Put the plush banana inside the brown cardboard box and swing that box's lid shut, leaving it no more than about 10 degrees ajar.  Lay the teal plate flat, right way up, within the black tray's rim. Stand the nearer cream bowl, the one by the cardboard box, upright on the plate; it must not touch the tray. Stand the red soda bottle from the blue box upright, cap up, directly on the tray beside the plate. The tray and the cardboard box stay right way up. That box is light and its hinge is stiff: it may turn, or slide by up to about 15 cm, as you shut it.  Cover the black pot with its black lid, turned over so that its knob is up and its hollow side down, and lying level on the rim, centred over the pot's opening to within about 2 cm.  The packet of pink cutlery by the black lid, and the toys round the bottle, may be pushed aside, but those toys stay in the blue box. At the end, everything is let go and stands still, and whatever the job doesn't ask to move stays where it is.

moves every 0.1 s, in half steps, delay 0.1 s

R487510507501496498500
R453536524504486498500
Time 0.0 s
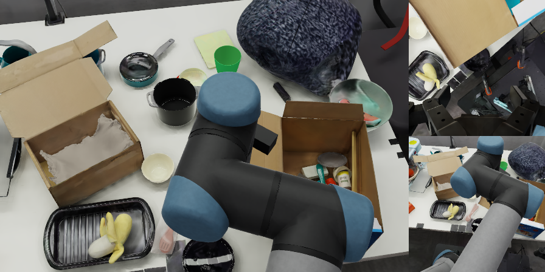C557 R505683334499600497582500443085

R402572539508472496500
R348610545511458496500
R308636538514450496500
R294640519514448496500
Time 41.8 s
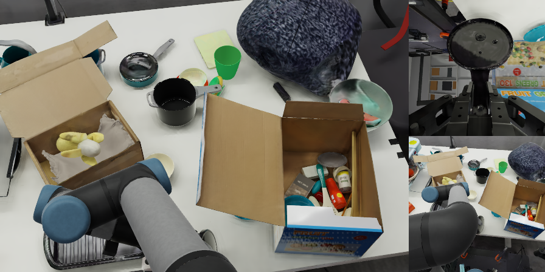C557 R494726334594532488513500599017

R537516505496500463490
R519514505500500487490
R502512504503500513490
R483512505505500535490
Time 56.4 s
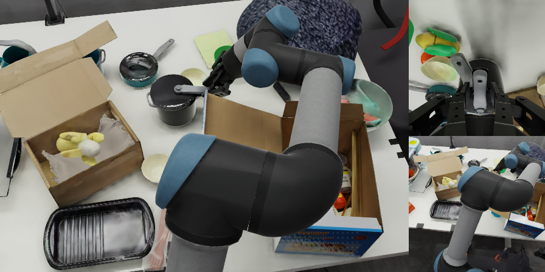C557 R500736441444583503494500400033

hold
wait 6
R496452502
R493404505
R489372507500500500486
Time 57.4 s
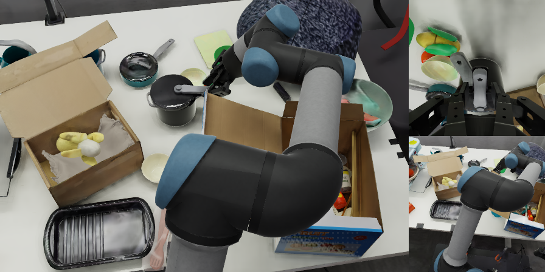C557 R500733441444583503494500400034

R487354510500500500486
R484348510500500500486
R483348512
R485384509500500500493
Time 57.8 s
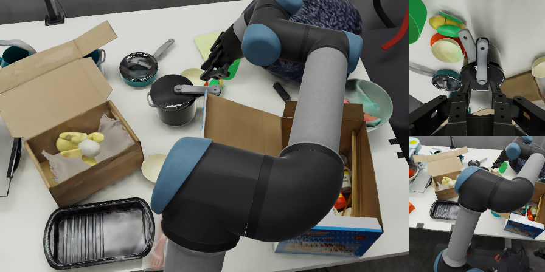C557 R499715442444583503494500400020

R491420505
R493454502
R496478502
R497490500
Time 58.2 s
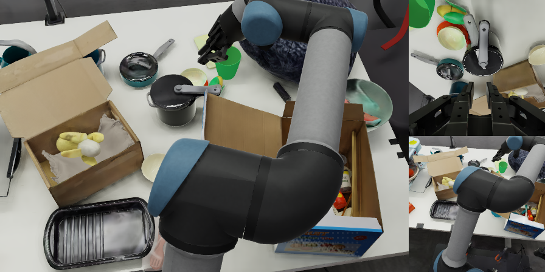C557 R498706443444583503495500400020

R497496500
hold
hold
hold
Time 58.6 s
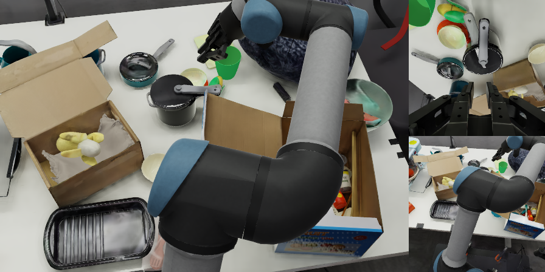C557 R497705443444583503494500400020

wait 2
R498502499503498500500
R489500494507492498500
R477500484516482493500
R460500473526470487500
R446500459537458483500
R430500443547446476500
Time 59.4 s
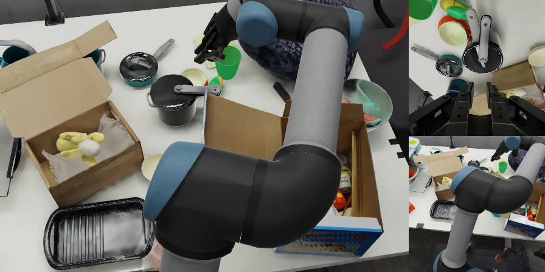C557 R494705441447584505503508400020

R417500428558434472500
R407500412565424467500
R398502394571414463500
R393504378578408458500
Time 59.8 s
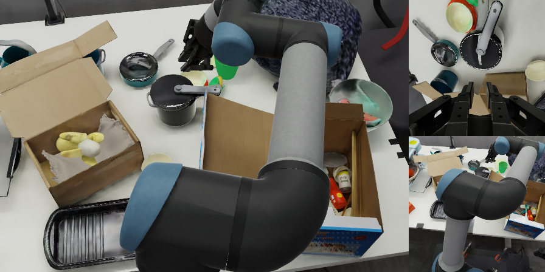C557 R484704432454588513532530410020

R391504361582402453500
R392506344584398450500
R396508329585396445500
R402512316586396441500
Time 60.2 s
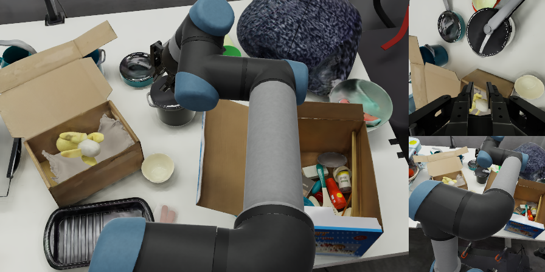C557 R470704416464589527570545445020

R411514305586400438500
R422516298584404437500
R434518292580408436500
R447520292577414436500
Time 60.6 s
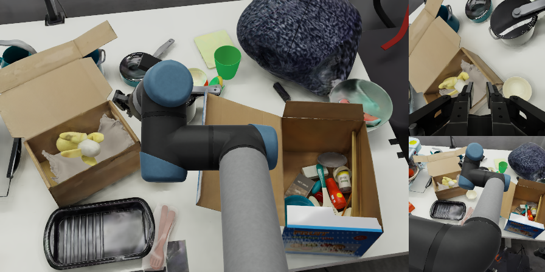C557 R459705393471584545594535496020

R458522297573422438500
R471524307568430442500
R481526320561438447500
R490524338555448452500
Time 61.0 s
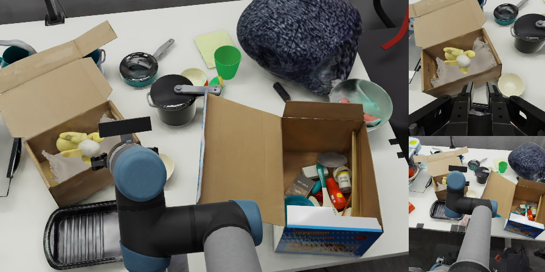C557 R454707369474575561594506533020

R495522360545458460500
R499520386536466468500
R501516416526476475500
R503514446515486484500
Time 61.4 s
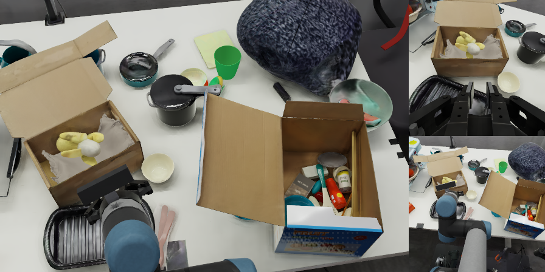C557 R453709353474567570586484548020

R502510468509492489500
R503508484504496495500
R502506491
R501506496
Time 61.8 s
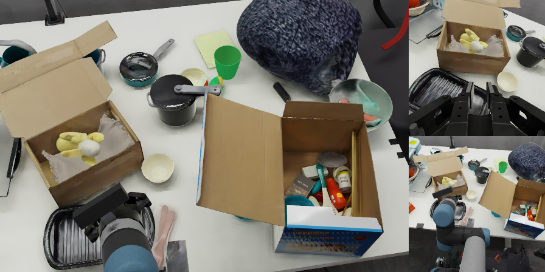C557 R454710349474565571584479550020

R501506498
R501506498
R503504500
hold
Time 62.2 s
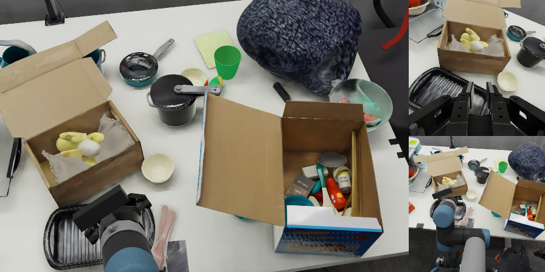C557 R454710349474565571584479550020

hold
R505504504500500497500
R517514514502500488500
R537532530504502480500
R563550546506502467500
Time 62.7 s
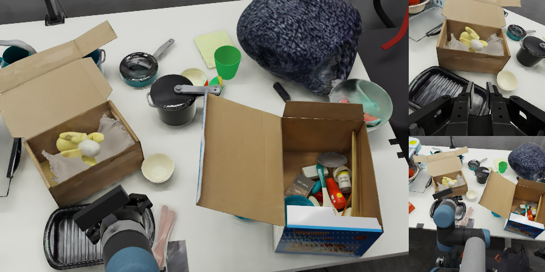C557 R455711350475566571583477550020

R590570560508502452500
R618588567506502438500
R644602567505500427500
R664614561500500418500
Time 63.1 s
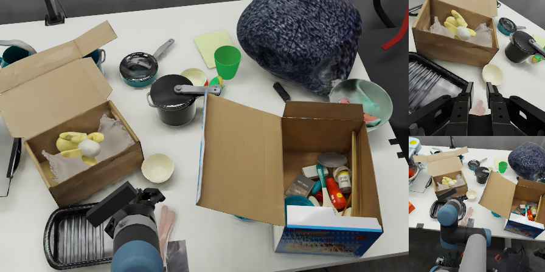C557 R466720357489567574577458549020

R680620550495500411500
R691622534489500406500
R695618516483500407500
R693612497477500407500
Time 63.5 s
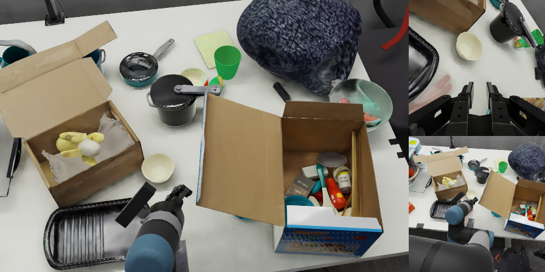C557 R488734363515568572556434550020

R685604477471500412500
R673592465469500418500
R655578455467500427500
R631564452468500438500
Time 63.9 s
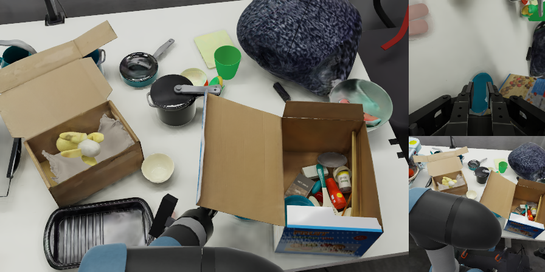C557 R510747361539566564530425558020

R605550456471502451500
R576536463478502464500
R547522476485502477500
R527512486491500485500
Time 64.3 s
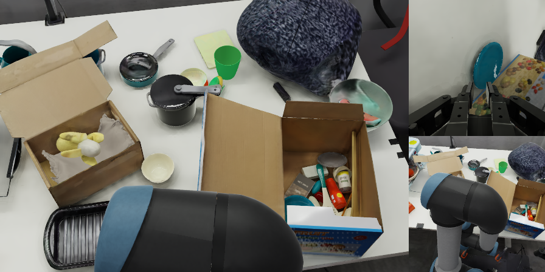C557 R521752356551564558517427566020

R513506493495500493500
R507502498
hold
hold
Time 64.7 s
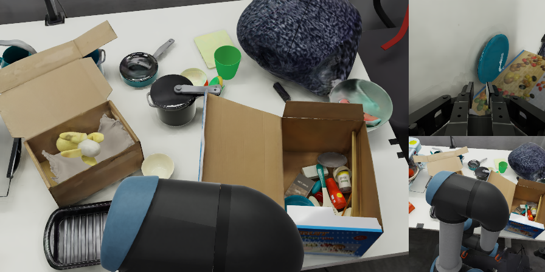C557 R523753355554563556514428568020

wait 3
R499500502
R500502503
R501504506
R501504506
R501504508
R501504508
R501506508
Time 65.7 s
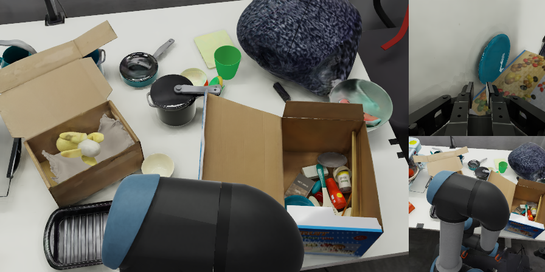C557 R523754355554563555514429569020

R501506508
R501506508
R501506508
R501506508
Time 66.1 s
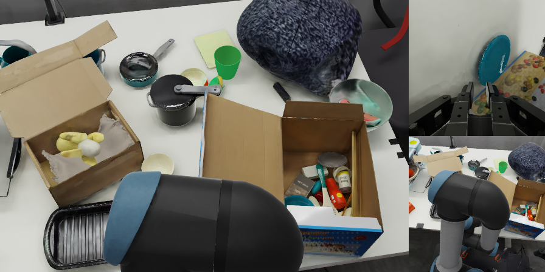C557 R524755356554563555514429569020

R501506508
R501504508
R501504508
R499504507
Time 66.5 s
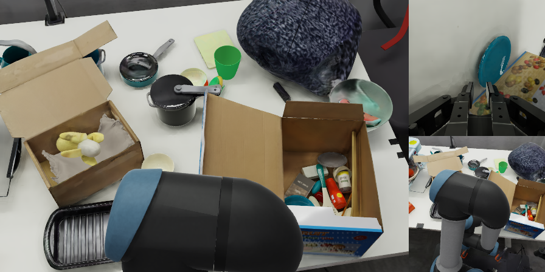C557 R524755357554563555514429569020

R501506506
R499506504
R499506504
R499508504
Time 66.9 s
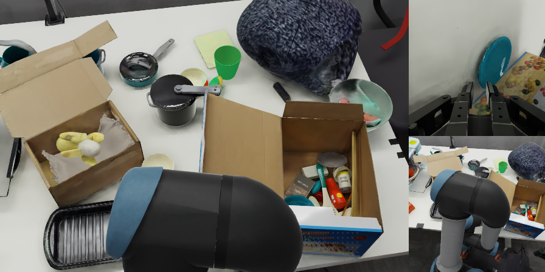C557 R524756357554563555514429569020

R499506504
R500506503
R500506503
R499508502
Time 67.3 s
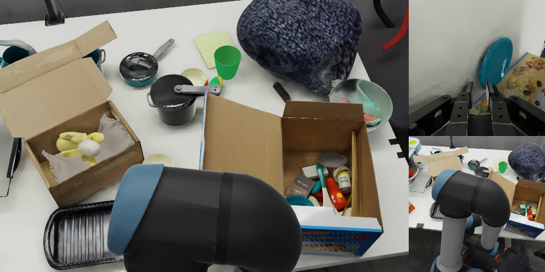C557 R524757357554563555514429569020

R500500500
hold
hold
hold
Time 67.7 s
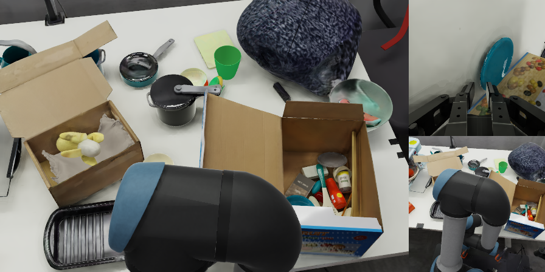C557 R524757357554563555514428568020

R503500513
R504500524
R506500525
R500500500
R500500500
R497500487
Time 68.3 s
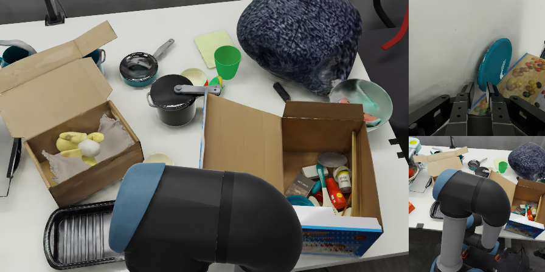C557 R524757358554563555514428569020

R497500487
R497502487
R498502493
R498502496
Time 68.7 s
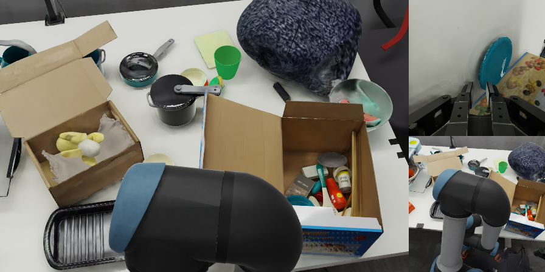C557 R524757357554563556514428568020

R498502496
hold
R498502509
R501502521
R501502521500500500480
R501500518500500500480
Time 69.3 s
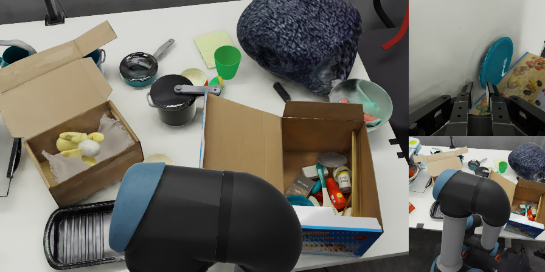C557 R524757357554563555514428568020

R500500513500500500480
R500500510
R499498507500500500487
R501498506
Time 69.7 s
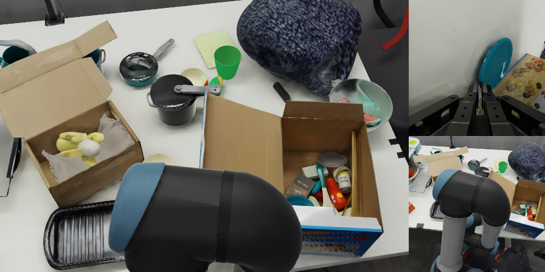C557 R524757359554563555514429569005

R499498504
hold
hold
hold
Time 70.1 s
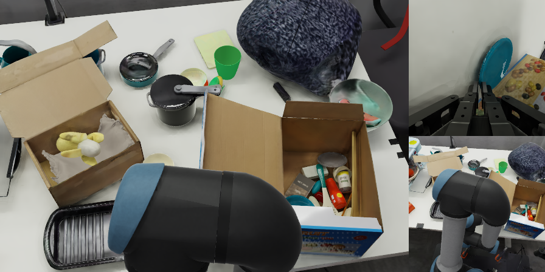C557 R524757359554564555514429569005

hold
hold
R497476487506500499496
R496454476513500497496
R493434464518500497496
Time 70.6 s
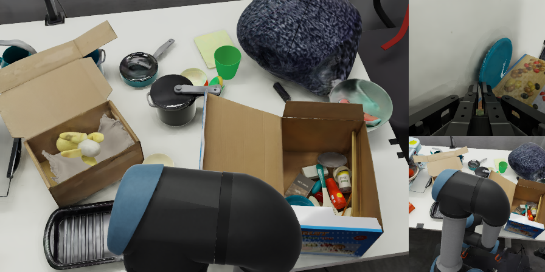C557 R524756359554563556514428568005

R492420455522500495496
R495436462518500497496
R495456471513500497496
R497476482507500498496
